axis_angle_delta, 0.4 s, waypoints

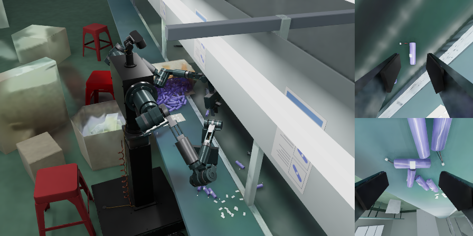R 248 -427 56, -21 -36 -91, 86 -51 1, 79. L 576 65 75, 11 -16 -98, -82 -57 0, 39. Camera -340 -1516 1269, 31 77 -56, 93 -37 0

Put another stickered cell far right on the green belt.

right position: 0.0 0.0 -3.2; rotation: 0.71 -0.14 0.69 0.6; gripper: 7.4
left position: 0.1 0.0 0.0; rotation: -0.31 0.55 -0.78 0.5; gripper: 4.0
